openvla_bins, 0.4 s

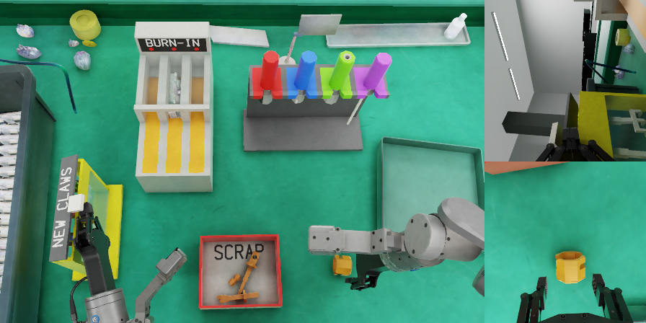R 202 191 773, -23 35 91, 9 -92 38, 52. L -253 73 670, -30 -93 23, 1 24 97, 0. Camera 838, 2 -38 -93

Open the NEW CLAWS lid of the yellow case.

128 128 128 128 128 128 182 120 122 112 145 174 108 0
